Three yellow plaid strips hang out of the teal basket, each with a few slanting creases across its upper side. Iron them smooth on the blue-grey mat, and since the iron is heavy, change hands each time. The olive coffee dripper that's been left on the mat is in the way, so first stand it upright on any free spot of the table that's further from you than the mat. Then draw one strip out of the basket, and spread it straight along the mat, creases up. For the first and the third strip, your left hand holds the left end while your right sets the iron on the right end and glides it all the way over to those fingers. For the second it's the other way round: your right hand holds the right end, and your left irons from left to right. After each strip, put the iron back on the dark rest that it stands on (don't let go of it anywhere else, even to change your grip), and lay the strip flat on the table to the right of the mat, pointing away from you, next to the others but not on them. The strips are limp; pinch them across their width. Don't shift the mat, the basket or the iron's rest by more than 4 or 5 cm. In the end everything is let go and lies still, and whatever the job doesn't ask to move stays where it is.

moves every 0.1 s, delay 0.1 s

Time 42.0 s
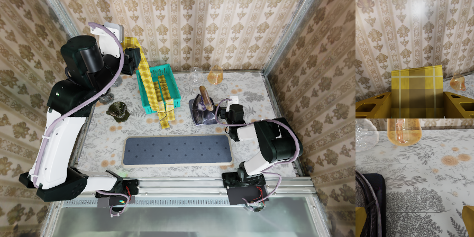C560 R567692384502541591600499499093 L463579366528516594596503471044

L495469494511500494490
L496472495510500494490
L497475495509500495490
L497478495508500495490
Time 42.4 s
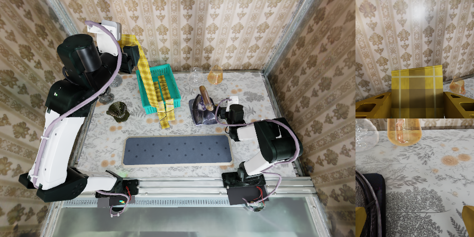C560 R567692384502541591600499499093 L462576366529512595596502471044

L497482495506500496490
L497487495504500497490
L498493497
hold
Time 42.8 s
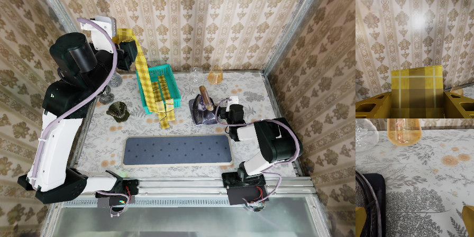C560 R567692384502541591600499499093 L462571364529505595596500471044

L500503501
L501504502
L501504501
L501504501
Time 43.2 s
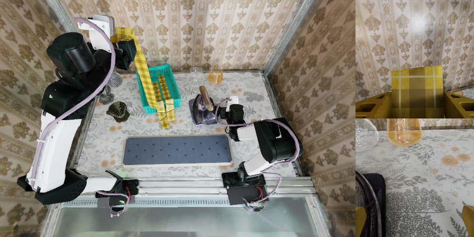C560 R567692384502541591600499499093 L461570364529505596596500471044

L501504501
L501504501
L501504501
L501504501
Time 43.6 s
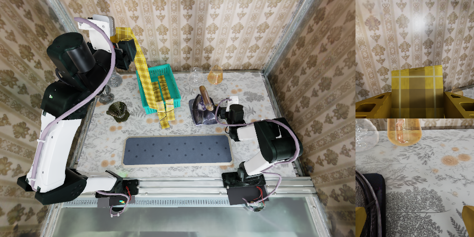C560 R567692384502541591600499499093 L461570364529505596596500471044

L501504501
L501504501
L501504501
L501504501
